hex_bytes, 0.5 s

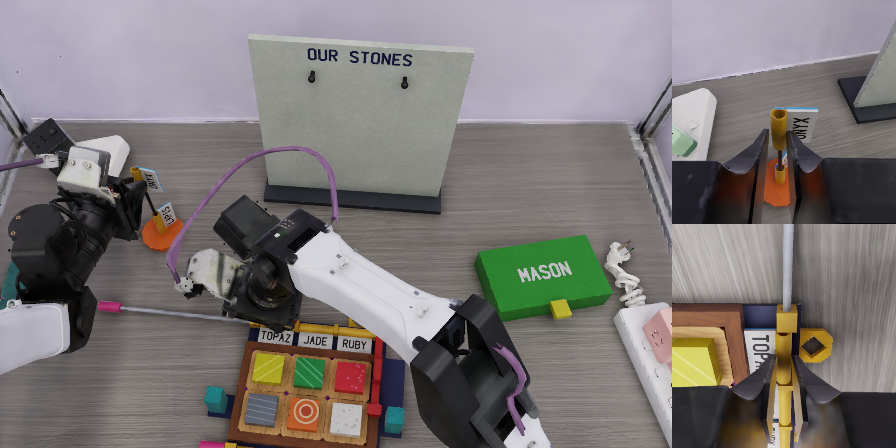R -84 834 366, -32 95 4, 11 -1 99, 12. L -283 703 519, 25 6 97, 97 -1 -25, 12. Camera 861, 0 84 54, 100 -1 0

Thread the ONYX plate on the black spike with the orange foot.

82E7FD7FE80F78C807FFF800800800800800800FFF
